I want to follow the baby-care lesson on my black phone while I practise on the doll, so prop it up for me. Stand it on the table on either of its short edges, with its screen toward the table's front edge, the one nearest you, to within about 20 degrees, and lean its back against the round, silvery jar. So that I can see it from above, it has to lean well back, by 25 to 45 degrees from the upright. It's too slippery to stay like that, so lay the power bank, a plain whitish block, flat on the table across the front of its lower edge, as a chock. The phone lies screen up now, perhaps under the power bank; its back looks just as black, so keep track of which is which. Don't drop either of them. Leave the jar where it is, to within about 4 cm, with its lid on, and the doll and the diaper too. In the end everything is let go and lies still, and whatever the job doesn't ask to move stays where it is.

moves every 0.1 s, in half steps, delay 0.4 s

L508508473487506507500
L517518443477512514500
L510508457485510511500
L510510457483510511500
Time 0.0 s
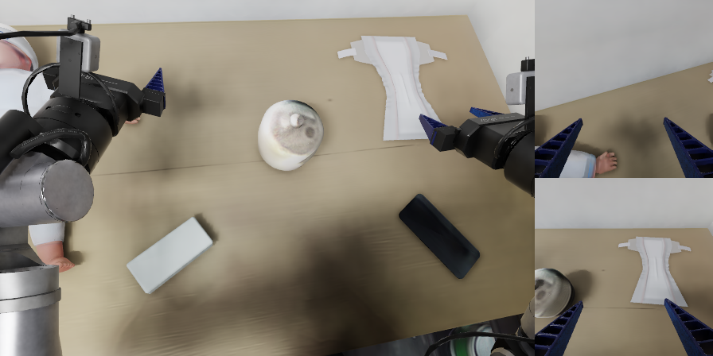C568 R598622326482558580597499523104e615619222 L462628340519530593598499480104e459610210

L515516441477512516500
L512510455483508513500
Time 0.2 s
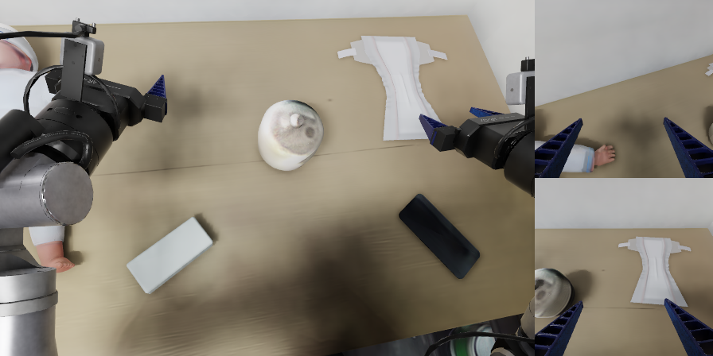C568 R598622326482558580597499523104e615619222 L464630336521537591597501477104e458609209

L514512455483510511500
L517518441475514514500
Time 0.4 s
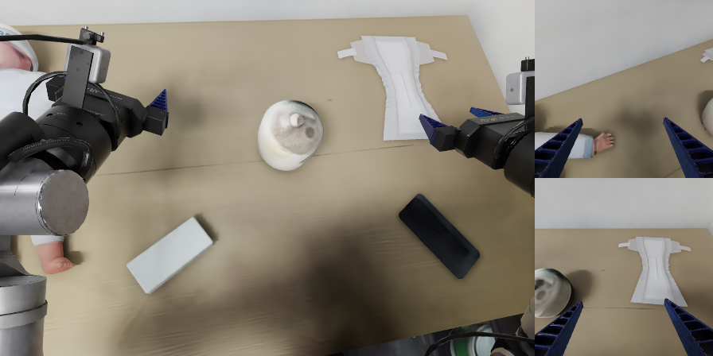C568 R598622326482558580597499523104e615619222 L465631332523543587596503474104e456608206

L514512455481510510500
L514510455483510511500
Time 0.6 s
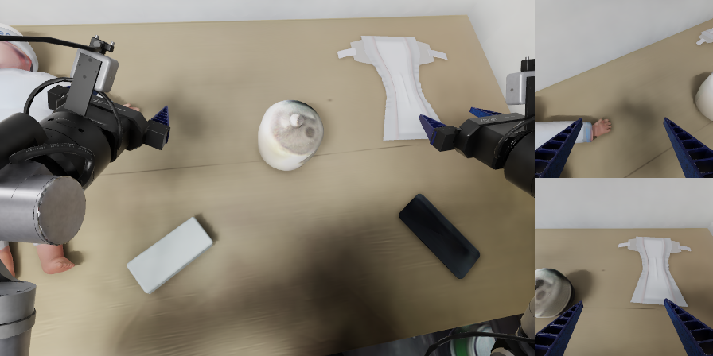C568 R598622326482558580597499523104e615619222 L466632326523551583595506470104e453606204

L517520439477514514500
L514512455483510513500
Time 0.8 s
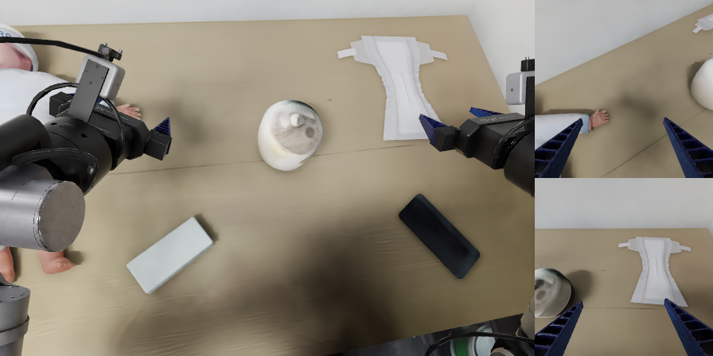C568 R598622326482558580597499523104e615619222 L467634321524558578594507466104e451604203

L514512455481510510500
L517518439475514514500
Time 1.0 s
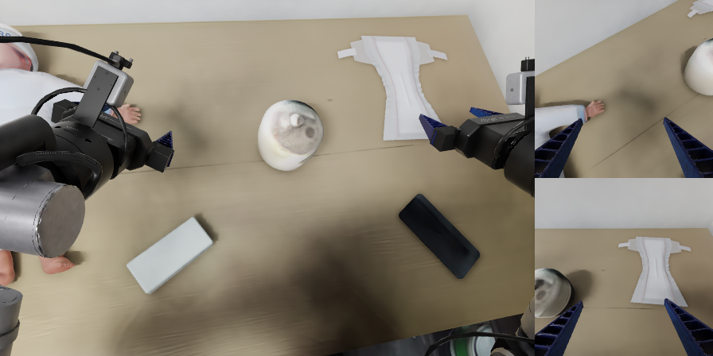C568 R598622326482558580597499523104e615619222 L469635316524564573592508462104e449602203

L514512457483510511500
L516512457483510511500
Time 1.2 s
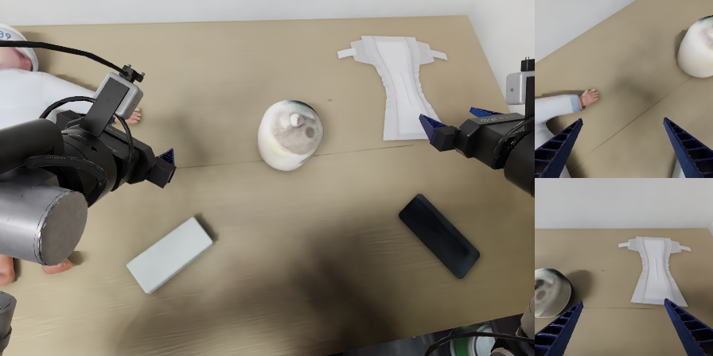C568 R598622326482558580597499523104e615619222 L470637311524570567590510457104e446599202

L517518441477514516500
L516510457483512511500
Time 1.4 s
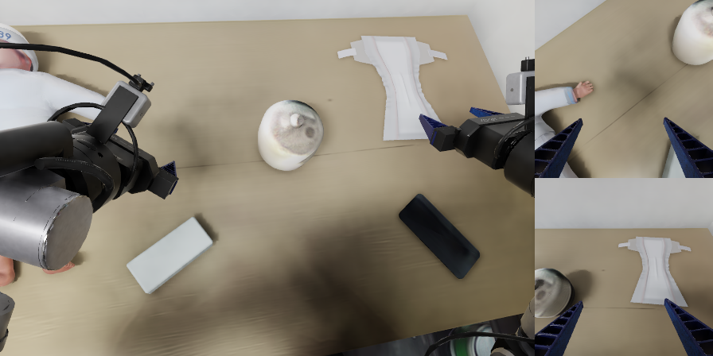C568 R598622326482558580597499523104e615619222 L471639305523577560588510453104e445598202

L516510457483510511500
L515518441475512514500
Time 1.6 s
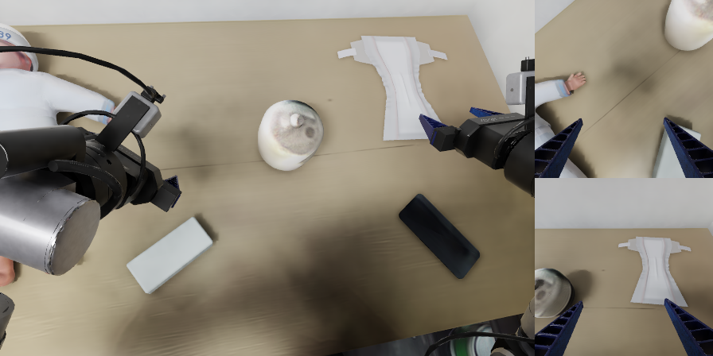C568 R598622326482558580597499523104e615619222 L473640300522581554586510449104e443596203

L514512457483510511500
L514514457483510511500
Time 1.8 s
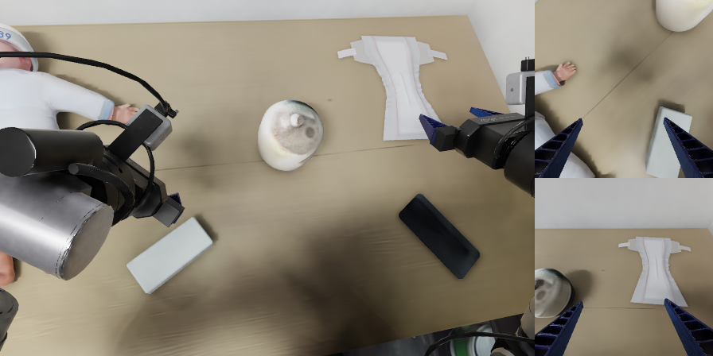C568 R598622326482558580597499523104e615619222 L474642295520586546583510445104e441594204

L515522443477514516500
L513516459483512511500
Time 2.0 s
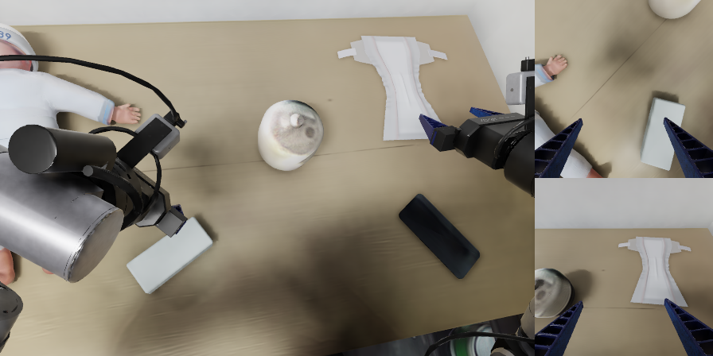C568 R598622326482558580597499523104e615619222 L475644289518590539580509441104e441593205

L511518465483510509500e486474529
L509524459481510512500e483470535
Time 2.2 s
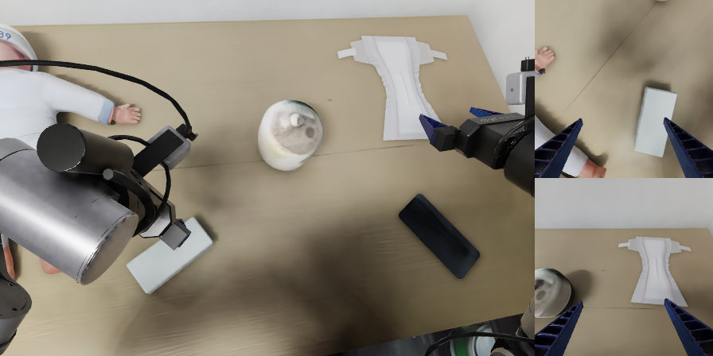C568 R598622326482558580597499523104e615619222 L477645285516593532578508438104e440592208

L509524461483510513500
L506514476489506507500
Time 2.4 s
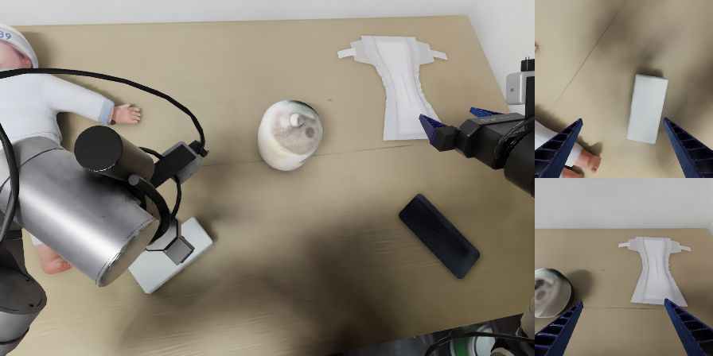C568 R598622326482558580597499523104e615619222 L478647279512596524575507434104e439591210

L505516488492506505500e494484526
L505522492490506505500e493480532
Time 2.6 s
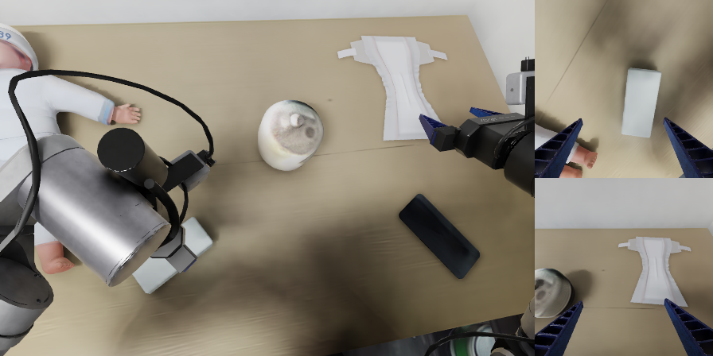C568 R598622326482558580597499523104e615619222 L479649275510598518572505431104e438589213

L501522492490506505500
L500518496494504503500
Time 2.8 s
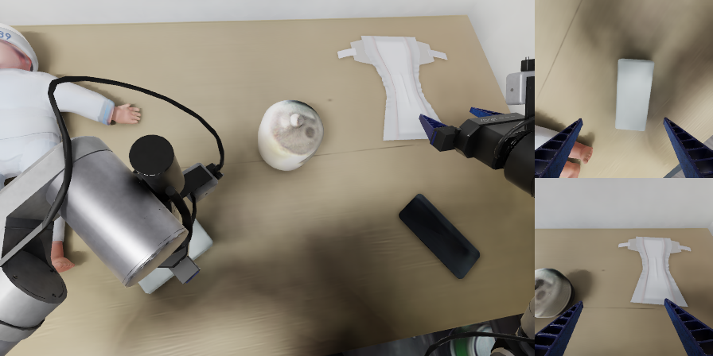C568 R598622326482558580597499523104e615619222 L480652272506599512570504429104e438587216

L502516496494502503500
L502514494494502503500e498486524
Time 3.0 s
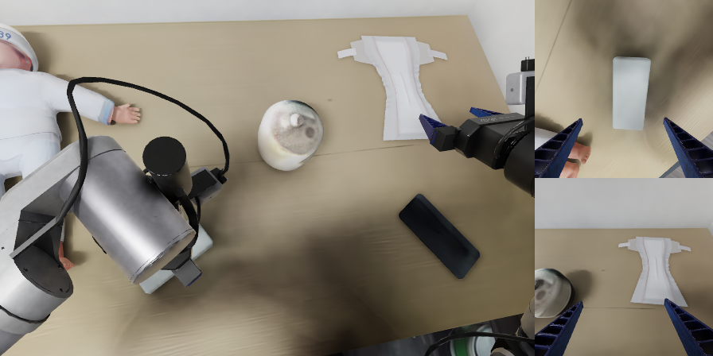C568 R598622326482558580597499523104e615619222 L481653270505600509568503427104e437586218

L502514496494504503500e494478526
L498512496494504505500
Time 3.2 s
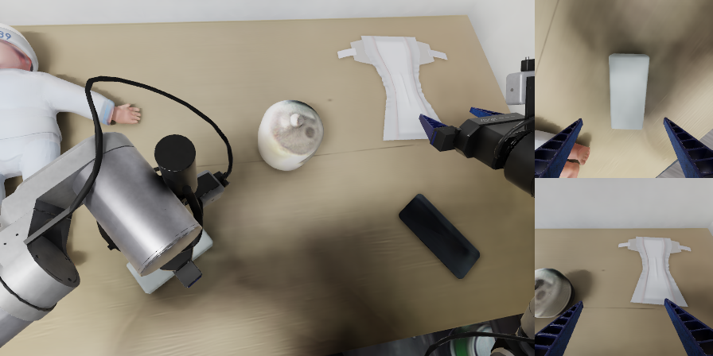C568 R598622326482558580597499523104e615619222 L481655270503600505567502426104e438586220

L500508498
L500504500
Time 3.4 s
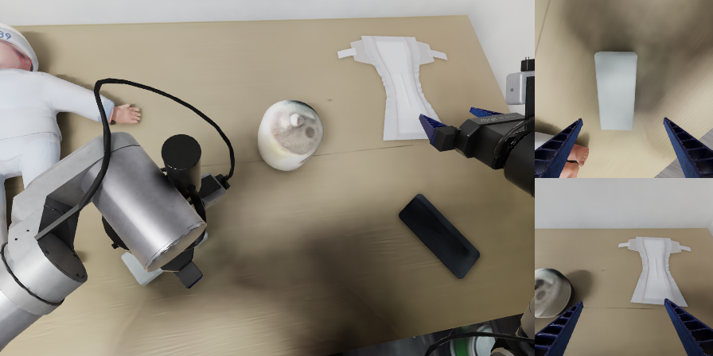C568 R598622326482558580597499523104e615619222 L481657269502600503567501425104e438586222

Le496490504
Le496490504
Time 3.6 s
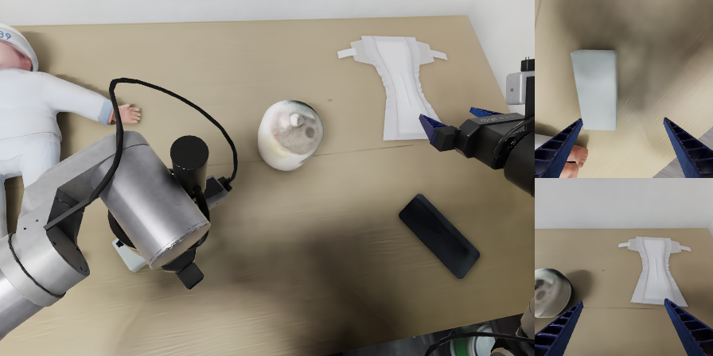C568 R598622326482558580597499523104e615619222 L481658269501600501565500424104e438584224

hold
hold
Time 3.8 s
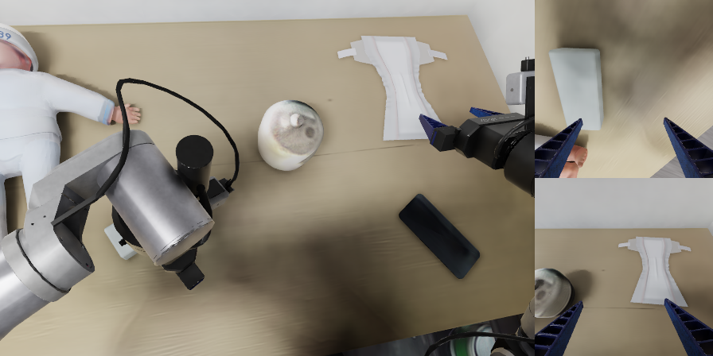C568 R598622326482558580597499523104e615619222 L481659268500600500565500424104e438584225

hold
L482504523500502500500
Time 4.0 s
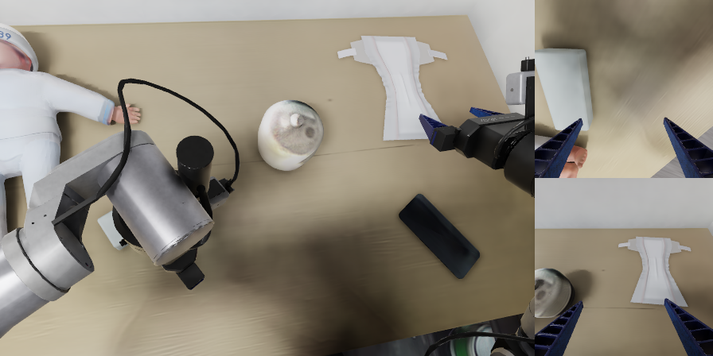C568 R598622326482558580597499523104e615619222 L481659268500600500565500424104e438584226

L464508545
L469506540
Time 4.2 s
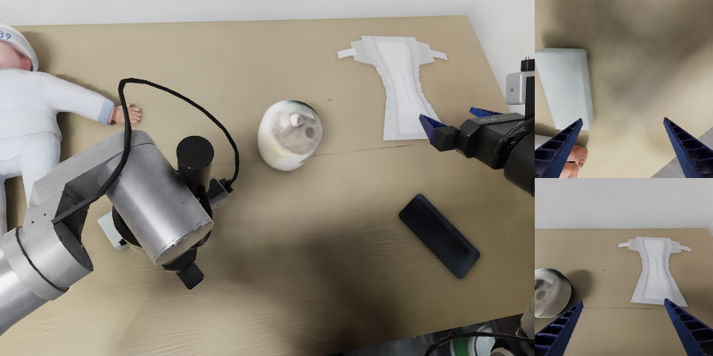C568 R598622326482558580597499523104e615619222 L481659268500600500565500424104e438583226

L471504538502502500500
L469506540e499484518
L467504541e499484518
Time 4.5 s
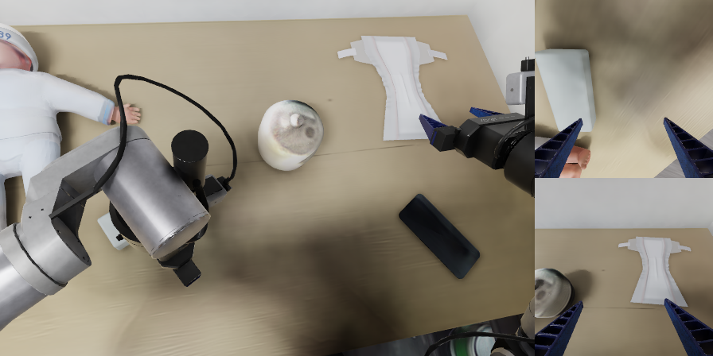C568 R598622326482558580597499523104e615619222 L479660271500600499564499423104e438583226

L480502522
L486502519500502500500
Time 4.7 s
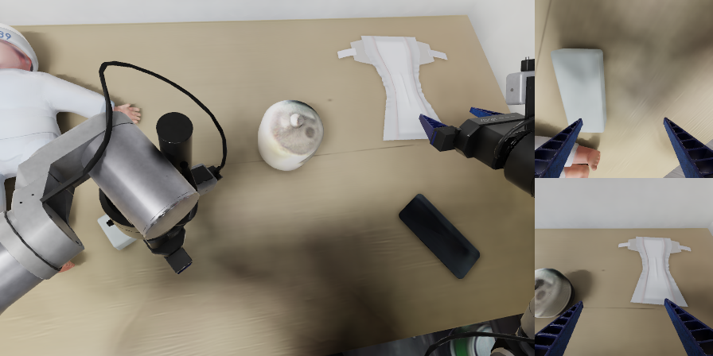C568 R598622326482558580597499523104e615619222 L476661275500600499564500423104e438582228

L486504519
L486504521
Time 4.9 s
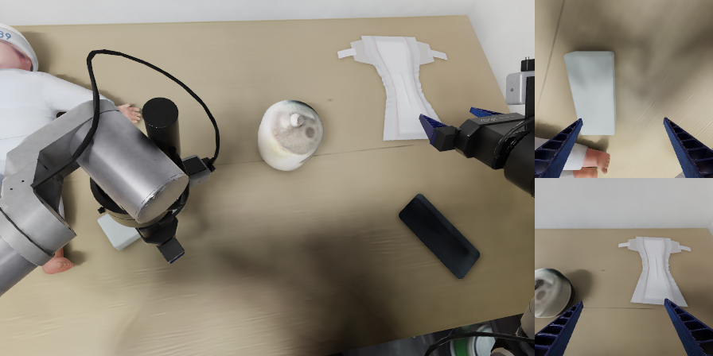C568 R598622326482558580597499523104e615619222 L472661279500600500563500422104e438581229

L489504515
L491502513
